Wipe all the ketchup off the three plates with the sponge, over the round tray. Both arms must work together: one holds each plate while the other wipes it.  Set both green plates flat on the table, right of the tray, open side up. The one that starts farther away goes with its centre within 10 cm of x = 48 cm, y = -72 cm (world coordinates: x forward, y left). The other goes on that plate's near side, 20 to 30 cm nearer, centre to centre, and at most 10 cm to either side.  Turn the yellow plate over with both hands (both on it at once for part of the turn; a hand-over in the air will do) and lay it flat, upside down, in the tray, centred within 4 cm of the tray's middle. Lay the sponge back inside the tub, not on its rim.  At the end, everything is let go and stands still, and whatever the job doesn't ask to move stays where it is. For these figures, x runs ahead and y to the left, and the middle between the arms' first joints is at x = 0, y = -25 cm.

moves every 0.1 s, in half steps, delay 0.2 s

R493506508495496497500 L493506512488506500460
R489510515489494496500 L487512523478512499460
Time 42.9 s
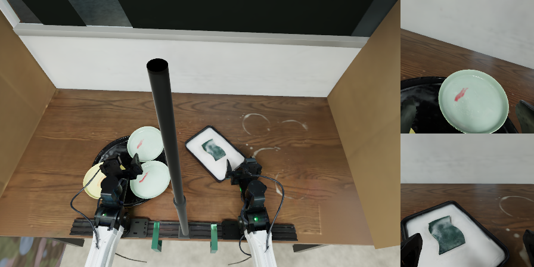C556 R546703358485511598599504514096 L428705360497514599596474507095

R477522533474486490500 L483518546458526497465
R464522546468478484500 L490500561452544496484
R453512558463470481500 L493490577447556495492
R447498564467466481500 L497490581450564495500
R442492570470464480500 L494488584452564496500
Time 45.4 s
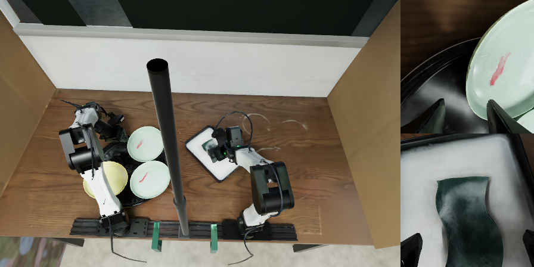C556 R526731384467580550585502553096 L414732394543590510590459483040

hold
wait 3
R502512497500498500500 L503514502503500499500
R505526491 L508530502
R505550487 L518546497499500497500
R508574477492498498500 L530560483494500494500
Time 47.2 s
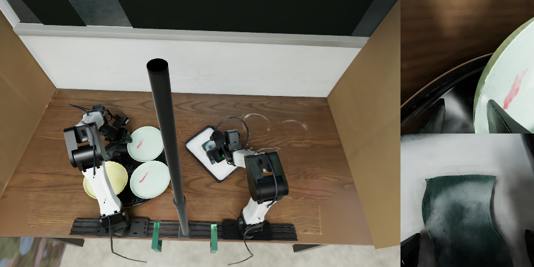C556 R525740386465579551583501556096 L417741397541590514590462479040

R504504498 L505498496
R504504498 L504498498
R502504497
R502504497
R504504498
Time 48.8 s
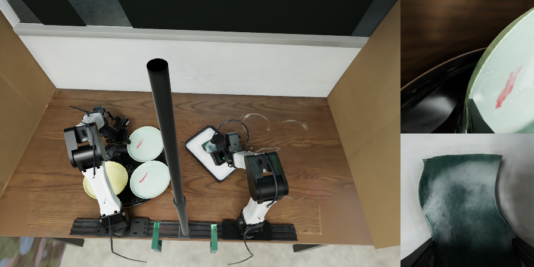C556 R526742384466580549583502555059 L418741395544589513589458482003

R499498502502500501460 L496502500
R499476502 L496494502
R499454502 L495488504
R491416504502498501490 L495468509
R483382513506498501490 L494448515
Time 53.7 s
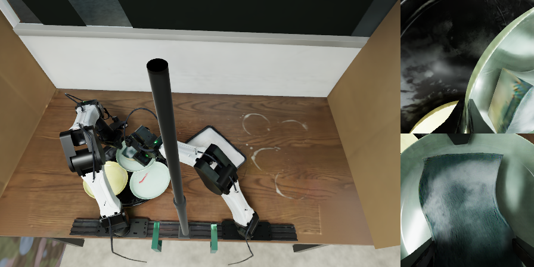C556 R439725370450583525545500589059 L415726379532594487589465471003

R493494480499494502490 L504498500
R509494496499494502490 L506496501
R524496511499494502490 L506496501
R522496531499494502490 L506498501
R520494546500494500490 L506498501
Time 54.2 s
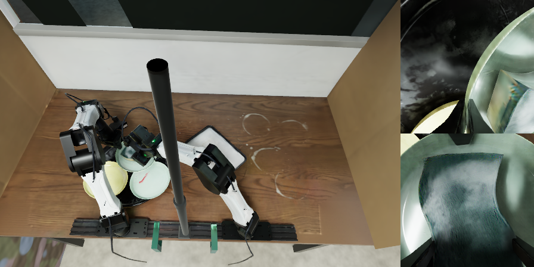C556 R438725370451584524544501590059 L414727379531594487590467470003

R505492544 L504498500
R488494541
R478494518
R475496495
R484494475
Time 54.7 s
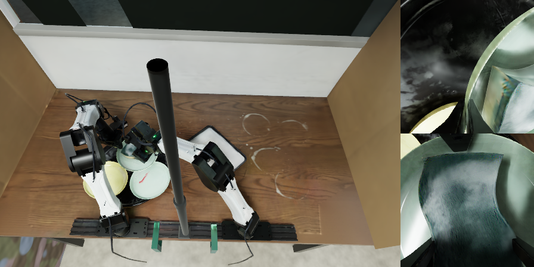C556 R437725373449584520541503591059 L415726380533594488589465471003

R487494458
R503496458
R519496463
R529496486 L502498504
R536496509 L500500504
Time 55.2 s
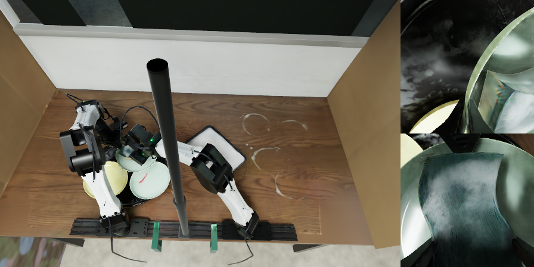C556 R435725371450583524544500590059 L415726379532594487589465471003

R530496533 L496500502
R526496547498494499490 L495500501
R516464537 L493502501
R503434523 L491502500
R499402511 L491502500
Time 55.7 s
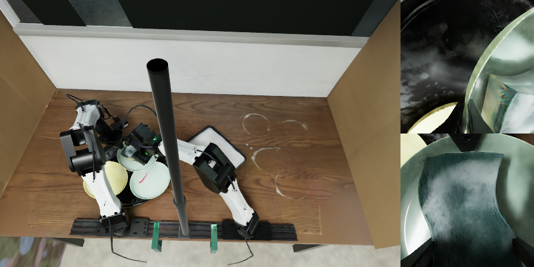C556 R438725371449584520541503591059 L416726380535593488588463471003

R488372505509502508490 L491502500
R483384513514504512490 L492504498
R475398520515502518490 L494508494
R481416521515504518490 L494512494
R483422525513504517490 L494512494
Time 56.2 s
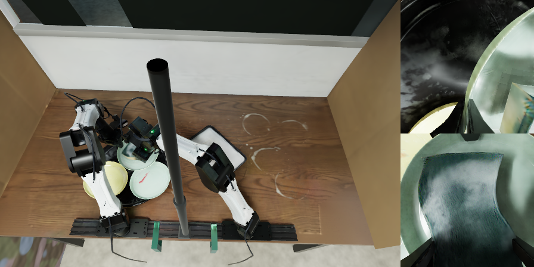C556 R441718369457589515540504591059 L416725380534593490589464470003

R483424525512504519490 L495512493
R482424524512504519490 L497510494
R486434520512504516490 L499510495
R493446517509502512490 L500510496
R499456511507502508490 L500508496
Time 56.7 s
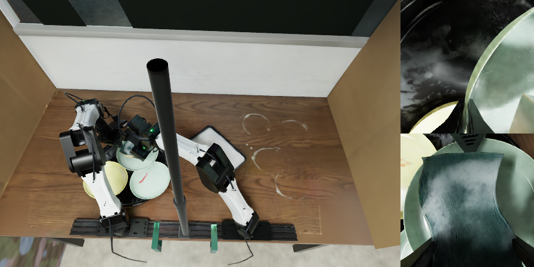C556 R439715370454587518541503591059 L415725380533594489589466470003

R500462504505500507490 L500508496
R501470503503500506490 L502508497
R501478503 L502508497
R501492503 L502508497
L502508497
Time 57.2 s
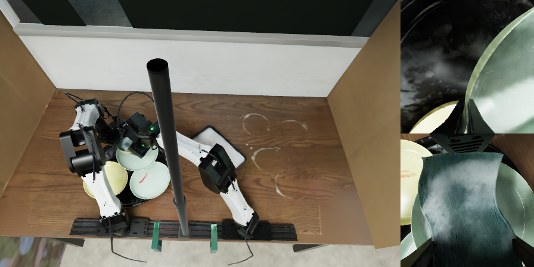C556 R438709371451585520541502591059 L415725380532594489589466470003

R502506501 L502506497
R502506501 L502504497
R503506499 L501502498
R503506499
R501506498
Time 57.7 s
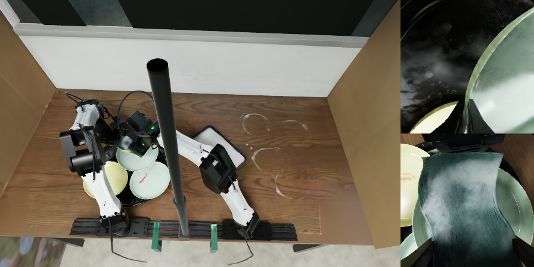C556 R438708371450584521541502591059 L415726380533594488589465471003

R501506498
R501506498
R501506498
R501506498
R501506498
R501506498
R521502503501504498490 L504506514505494496497
R541500509501508498490 L506510529511490493497
R580498518499514497490 L516520560520478486497
R604490527500518500490 L523526585528468479497
R598488526500518500490 L526536575525468477497
R580490518501514498490 L528542553517472475497
R542502503499506497490 L525544526506480481497
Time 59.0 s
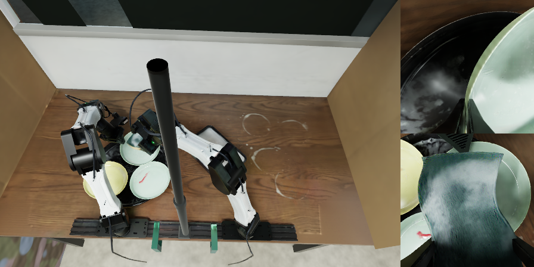C556 R450707375452584525548501588059 L415731391536593504590467473003

R519512495 L519546511502488485497
R507516492 L514532503499492490497
R506516494 L510520503499496493497
R506514494 L504510505
R506514494 L500508504
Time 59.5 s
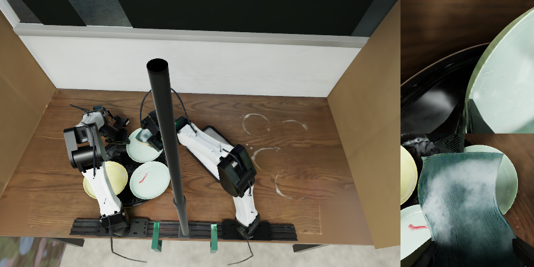C556 R457705377452583528552501585059 L418740395543590512590460480003

R505510496 L500506504
R504506498 L498506503
L498506503
L498506503
L498506503
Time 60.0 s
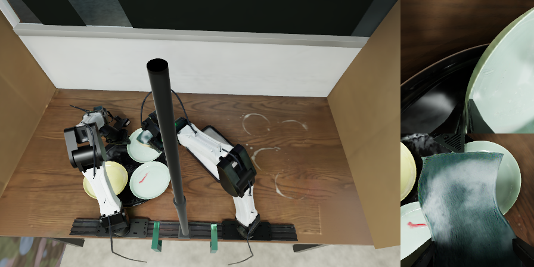C556 R458706377453584527552502585059 L418741395544589512589459480003

L498504503
L497504501
L497502501
hold
hold
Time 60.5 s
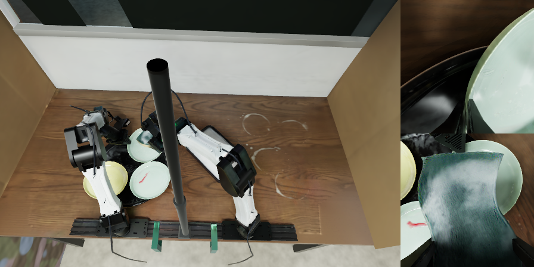C556 R458707377453584527552501585059 L419741395544589512589458481003

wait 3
L497500501500500500537
L498500499500500500537
L502498497500500500523
L505492499
L504490500
L503488502
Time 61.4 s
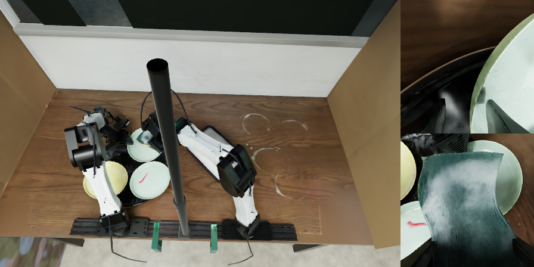C556 R458706377453584527552501585059 L418743395542590512590460483039

L503490502
L501480507
L498472512
L490458517
L482444527507502499500
L478428522509500500500
L475418511509500500500
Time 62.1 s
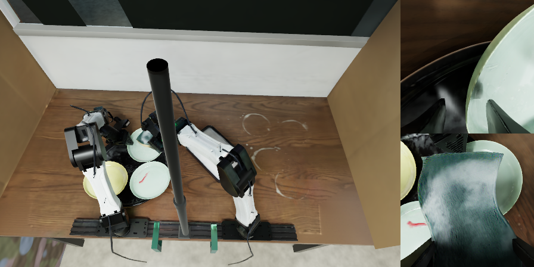C556 R458706377453584527552501585059 L418741394543590509590459484039

L479422476505488499500
L484422452504480500500
L501436406497466498500
L515458373484454496500
L520476355478446494500
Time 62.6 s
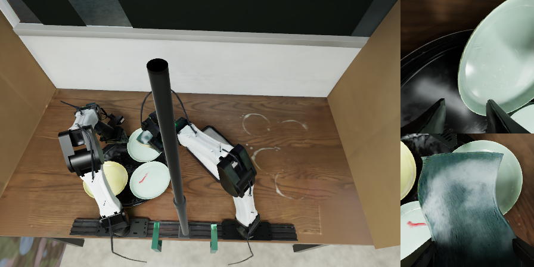C556 R458706377453584527552501585059 L416730388543590510590458490039

L519482357478442494500
L517484358477442496500
L515484357477440496500
L517492365474444497500
L518500372476448498500
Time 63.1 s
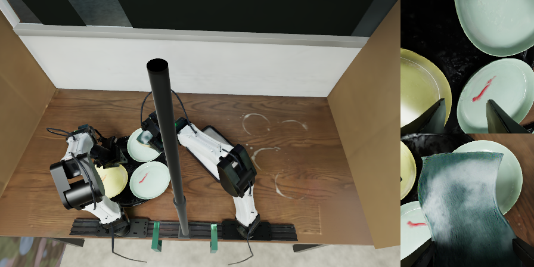C556 R458706377453584527552501585059 L421725356544589511586455525039

L521520403480458498500
L523536428484468500500
L520540461488480500500
L514538483493486501500
L504522498495492501500
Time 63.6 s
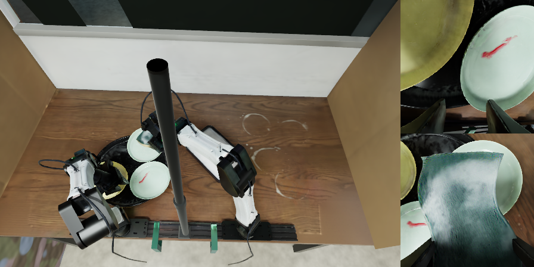C556 R458706377453584527552501585059 L427728333543590511573458553039

L502510497496496500500
hold
L498504499
L498504499
L498504499
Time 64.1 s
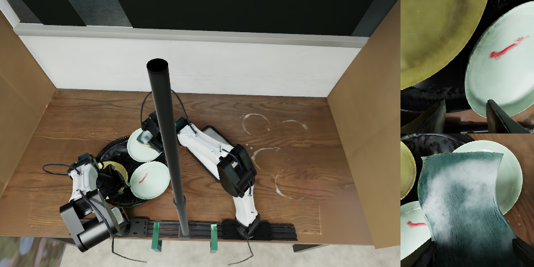C556 R458706377453584527552501585059 L429731332543590511571459558039

hold
hold
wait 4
L505516499
L510532499502498501500
L521546496
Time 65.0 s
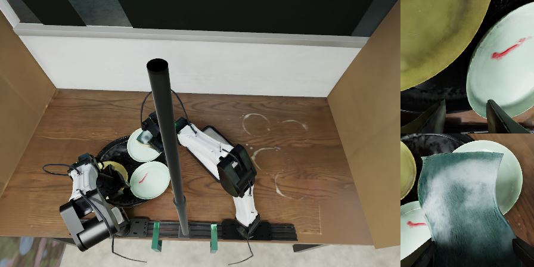C556 R458706377453584527552501585059 L428732332542590511571460558039

L527550497
L525538500
L521524500
L512510502
L508502502
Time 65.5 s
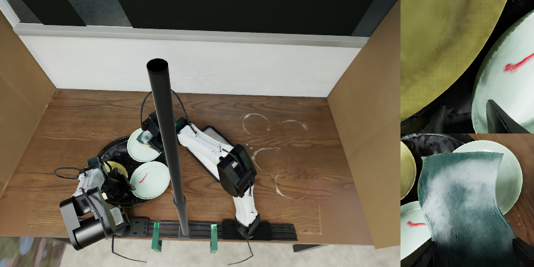C556 R458706377453584527552501585059 L432741332541591512572460557039

L506498501
L504498500
L503498502
L503498502
L503498502
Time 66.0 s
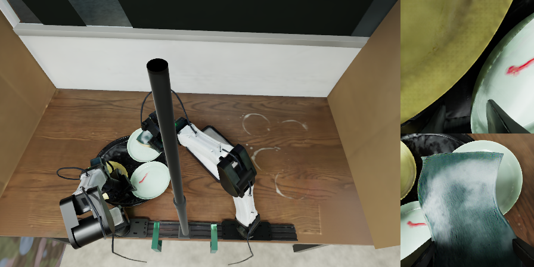C556 R458706377453584527552501585059 L432742332541591511571461559039

L503498502
L503498502
hold
hold
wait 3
L500500500502500501460
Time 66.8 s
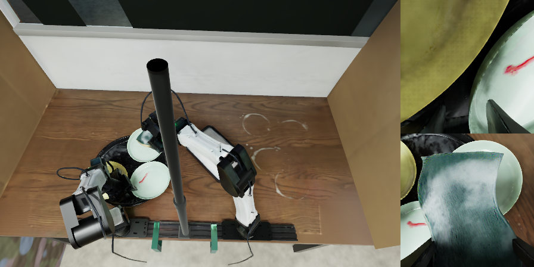C556 R458706377453584527552501585059 L433742332542590511570460559039

L500500500502500501460
L499498502502500501485
L497502498
L497502498
L497502498
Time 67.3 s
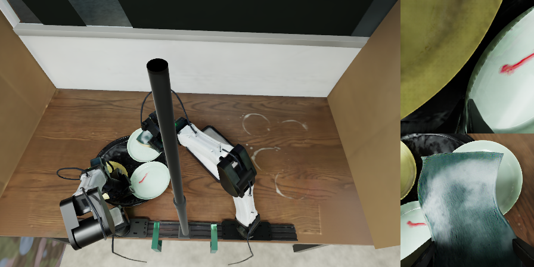C556 R458706377453584527552501585059 L433742333543590513570458558003

L496488502
L497472505
R476506482500486500490 L493442512
R455514463498470499490 L484414523504496505498
R417526432498442499490 L451414550513476517498
R378540403498418499490 L422428564517458526498
R374560403497416498490 L413448559512448528498
R389574412495424497490 L415460548508448526498
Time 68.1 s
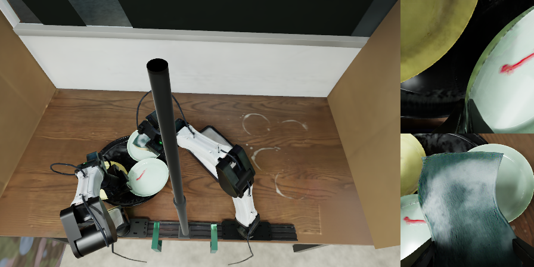C556 R452707371450584521539500592059 L431732334539591514569461561003

R432582445496450500490 L438470536505462519498
R460584470497470501490 L461474524505476512498
R479572484497482501490 L476478518505488507498
R495578481492488493490 L480478519508492507498
R498570480491490492490 L482478520509494505498
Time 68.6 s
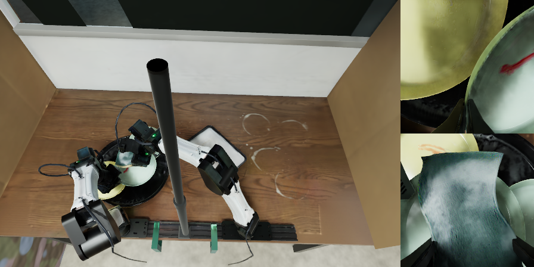C556 R436716361444583504506499600059 L421728339524595522557468575003

R497558482491492492490 L485476519509496505498
R497548482491494495490 L487480515507498504498
R496544484491494495490 L492488509
R497544482490494494490 L496496502
R496540484491494495490
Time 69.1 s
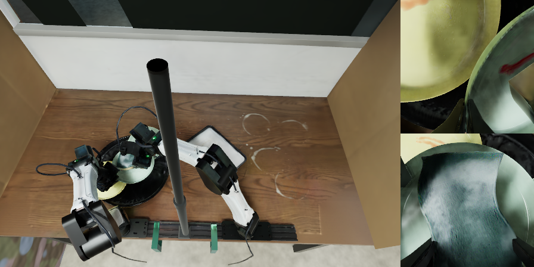C556 R436721360445583503504498600059 L419726341522594525556467576003

R496534486491494495490
R497520489495496497490
R498510492
R499508495
R499508497 L503498502
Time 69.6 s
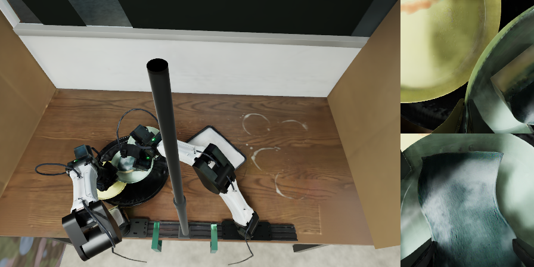C556 R436725359445584499502502600059 L418726341521595525556467576003

R500506500 L503498502
R502506501 L503498502
R502504501 L503498502
R502504501 L503498502
L503498502
R502504501 L503498502
L503498502
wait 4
R496500491500502496490
R491498479
R498496478
R509496480 L500498504
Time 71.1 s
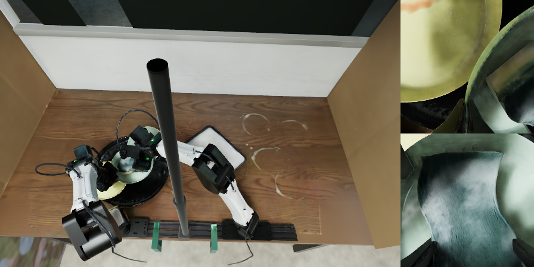C556 R435725357446584498501502600059 L419726341521595525556468576003

R519498504 L500498504
R525500526 L501498505
R515498543 L501498505
R501496558 L500498504
R487500550 L496500502
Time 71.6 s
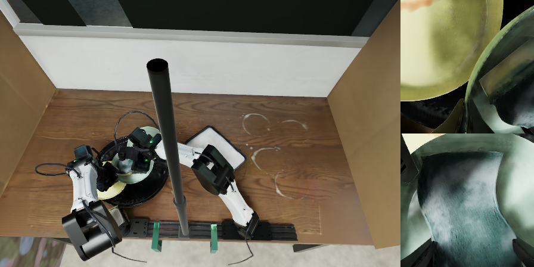C556 R435725356447585498500503600059 L419726340522594525556467576003

R481502537
R487502506501506498490
R492502482501506498490
R505502466501508498490
R514502451501506498490
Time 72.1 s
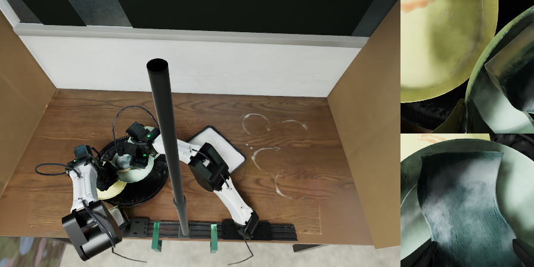C556 R432725360447585496499504600059 L419726341522594526555466576003

R533498459500506496490
R540496470 L501498503
R537496500 L501498503
R532498525
R516498544
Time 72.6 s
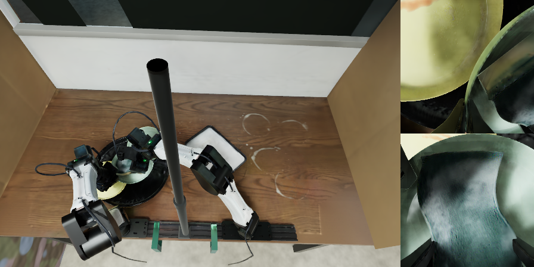C556 R433725356447584500502501600059 L419726340522595524555468577003

R506498559
R497466542
R500434521 L499500495
R502400504503504502490 L499500495
R497376498507504508490 L499502495
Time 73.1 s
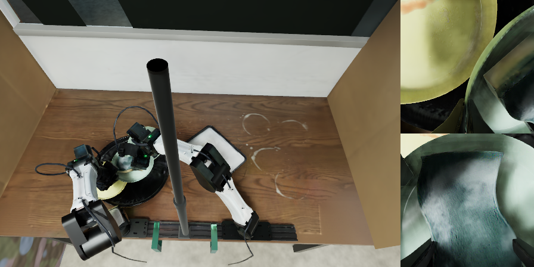C556 R435724359449586495500505600059 L419726342522594527555466576003

R490390506508504514490 L500508491
R484410507509504517490 L501512489494498499498
R488426509507504516490 L501510489494498499498
R490432510507504516490 L501510489494498499498
R490432510506504517490 L501510489494500499498
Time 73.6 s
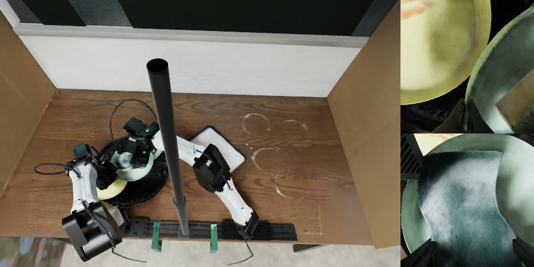C556 R437717358454589495500506600059 L419724343521594528556465575003

R490434510506504517490 L500510491
R491438508507504516490 L500510491
R492440507505504515490 L499508493
R494452506505502512490 L499508493
R498476503503500506490 L501508494
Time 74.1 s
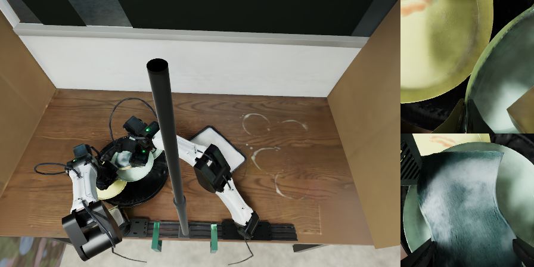C556 R436713358452587497501505600059 L419725342522594527556465575003

L501506494
R501510498 L500504496
R501512498
R501512498
R501512498
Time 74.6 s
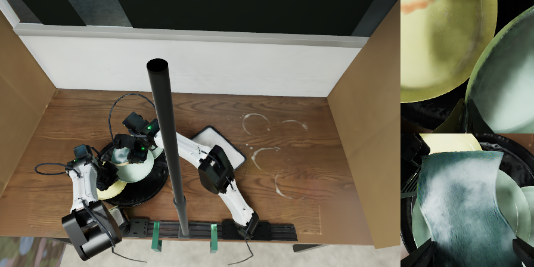C556 R435707359447585499502502600059 L419725341522594526556466576003

R501512498
R501512498
R501510498
R503510499
R501510498
R501510498
R501510498
R503510499
R503510499
R503510499
R509508512498504499490 L514506492499508497498
R517506526498508499490 L527512485497516494498
R535498552498514499490 L556524470496532484498
R550494577498520499490 L577530461495548476498
R548492573498520499490 L579540467499548474498
R538488559500516500490 L568546477502542476498
R516486532502508501490 L544548491504526484498
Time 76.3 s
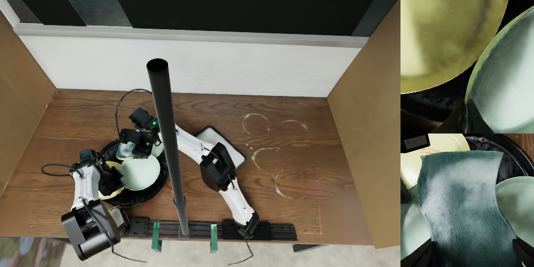C556 R440708367448585502509503600059 L426731335531594516564467569003

R503486515 L526546503508516491498
R498486508 L515534506507508492498
R494484506 L513522505504504493498
R494484506 L511510504503504495498
R494488506 L507506499
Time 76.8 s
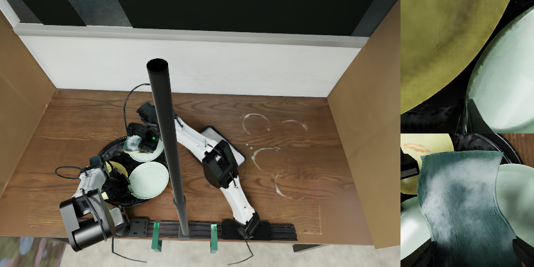C556 R444708372449586504514504599059 L432741332540591511570462560003

R498496503 L505504499
L505504499
R501504503 L505504499
L505504499
L505504499
L504504498
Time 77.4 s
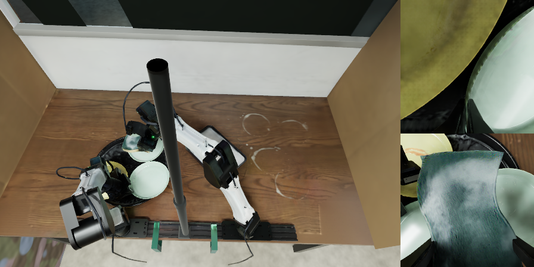C556 R444706373448585505514503599059 L432741333541590512570460559003

L504502498
hold
hold
hold
hold
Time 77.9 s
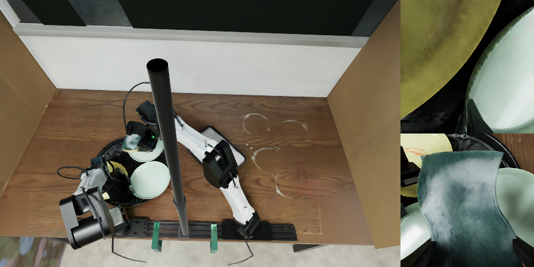C556 R444706373448585505514503599059 L433742333542590512570459558003

L498502499499500502538
L499502497499500502538
L496498502501498503522
L495494509
L495494509
L496494507
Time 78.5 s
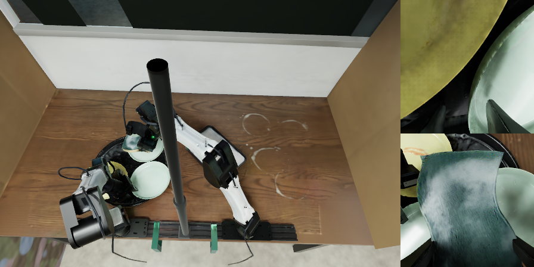C556 R444706373448585505514503599059 L434742332542590510571461559039

L495486513
L492478518
L488464521
L483452525
L473436519505498503500
